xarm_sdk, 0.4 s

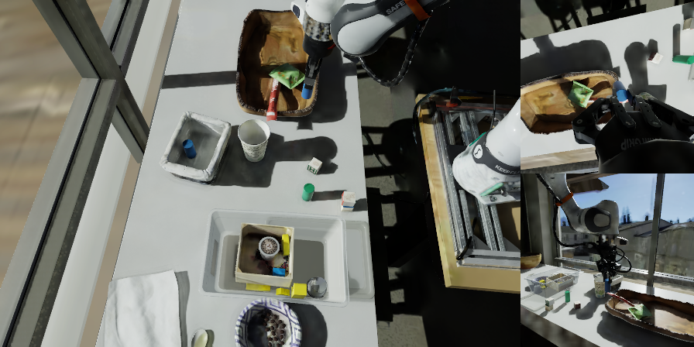R 476 -172 183, 4 1 -100, 18 98 1, 29. Camera 560 485 904, 3 -46 -89, -100 -7 0
arm.set_servo_cartesian([475.6, -172.3, 182.7, 179.2, 1.9, 169.4])
arm.set_gripper_position(279)

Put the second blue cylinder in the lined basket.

arm.set_servo_cartesian([535.2, -155.4, 185.4, 180.0, 0.4, 168.4])
arm.set_gripper_position(2)
